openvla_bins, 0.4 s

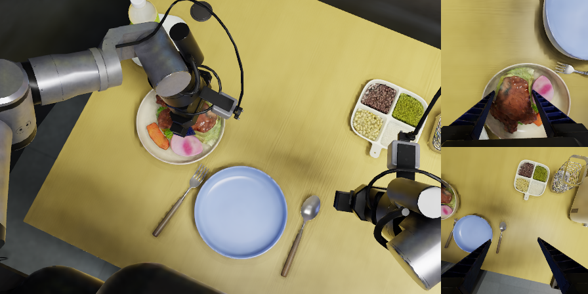R 273 93 773, 4 -9 99, 99 14 -3, 102. L -45 -72 1003, 26 31 91, -40 90 -19, 86. Camera 1008, 0 -21 -98

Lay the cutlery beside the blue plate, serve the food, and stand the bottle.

128 128 128 128 128 128 255 130 130 132 128 128 128 78
